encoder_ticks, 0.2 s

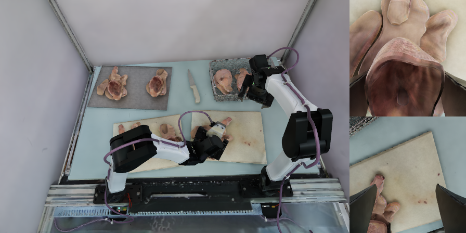R joints 6 93 77 -54 13 31, 345 -296 147, 38 -20 -90, -47 -88 0, 83. L joints -73 113 58 11 -31 -23, 207 -105 28, 68 -44 -59, -56 -82 -4, 83. Camera -200 16 931, 53 4 -85, -2 -100 -6
2113,3100,2922,1436,2201,2398,83,1221,3332,2705,2168,1696,1781,83

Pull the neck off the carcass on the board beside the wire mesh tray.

2118,3101,2920,1440,2203,2407,83,1221,3332,2694,2163,1683,1780,80
